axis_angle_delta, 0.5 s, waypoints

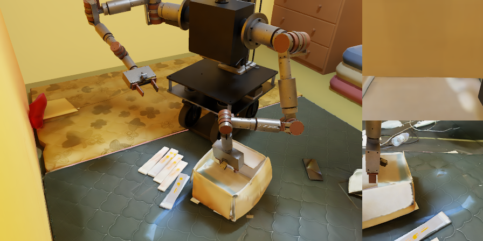R 441 -51 488, 23 92 -32, 97 -25 0, 72. L 345 383 182, -25 -1 -97, -1 -100 1, 72. Camera 1320 938 1210, -62 -55 -56, -66 75 0

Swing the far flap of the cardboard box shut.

right position: 0.0 0.0 0.0
left position: 3.0 0.9 0.1; rotation: 0.23 -0.84 0.50 2.1; gripper: 7.2
